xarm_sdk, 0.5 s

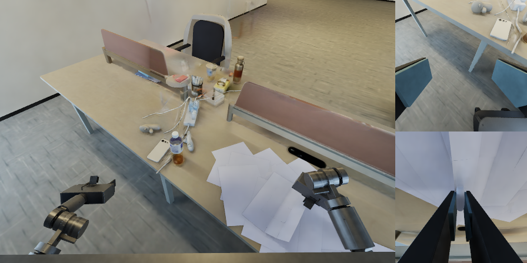R 407 -454 105, 19 -18 -97, 69 73 0, 8. L 480 402 112, 75 1 -67, 2 -100 1, 82. Base. Camera 71 3 846, 70 -1 -71, -1 -100 1
right.set_servo_cartesian([407.0, -454.0, 105.4, 179.9, 14.9, 136.5])
right.set_gripper_position(86)
left.set_servo_cartesian([480.0, 401.9, 112.4, 179.0, -48.2, 2.0])
left.set_gripper_position(850)
base.move(0.0, 0.0, 0.0)

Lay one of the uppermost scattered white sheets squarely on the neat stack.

right.set_servo_cartesian([331.1, -516.0, 163.6, 180.0, 14.5, 143.1])
right.set_gripper_position(0)
left.set_servo_cartesian([479.9, 402.1, 112.5, 179.0, -48.2, 2.0])
